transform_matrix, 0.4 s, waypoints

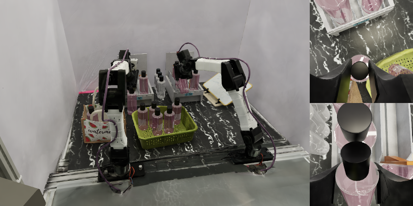R 556 -106 165, 83 -5 -56, -1 -100 7, 51. L 410 220 202, 68 -25 -69, -33 -94 2, 27. Camera -653 264 776, 83 -14 -54, -16 -99 0
right matrix: 0.564 -0.015 0.825 0.556 0.048 -0.998 -0.050 -0.106 0.824 0.068 -0.562 0.165; gripper: 0.051
left matrix: 0.656 -0.332 0.678 0.410 -0.218 -0.943 -0.251 0.220 0.723 0.017 -0.691 0.202; gripper: 0.027

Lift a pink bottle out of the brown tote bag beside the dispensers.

right matrix: 0.500 -0.036 0.865 0.563 -0.005 -0.999 -0.039 -0.104 0.866 0.015 -0.500 0.162; gripper: 0.009
left matrix: 0.556 -0.324 0.765 0.430 -0.188 -0.946 -0.264 0.220 0.809 0.003 -0.587 0.198; gripper: 0.000
